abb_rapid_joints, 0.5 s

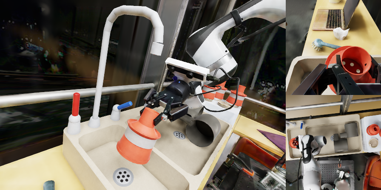R joints 4 21 6 -121 74 114 43, 526 295 244, -8 90 -44, 100 9 -1, 46. Camera 313 576 428, 64 -69 -34, -66 -72 23
MoveAbsJ [3.6,21.1,5.7,-121.1,74.3,114.4,42.9], vmax, fine, tool0;
g_MoveTo 46.3;

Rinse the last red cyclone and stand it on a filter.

MoveAbsJ [4.5,23.3,7.1,-118.2,76.2,114.3,43.2], vmax, fine, tool0;
g_MoveTo 5.6;
